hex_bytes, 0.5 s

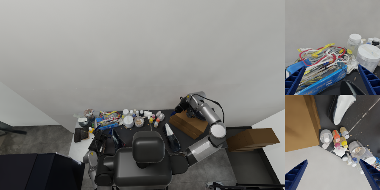R 289 1035 514, -27 96 7, -70 -15 -70, 101. L -318 1157 412, 24 26 93, 97 0 -25, 102. Camera 1352, 1 84 55, 100 -1 0

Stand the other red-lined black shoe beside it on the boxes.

733A8C97373284383A000800800800800800800000
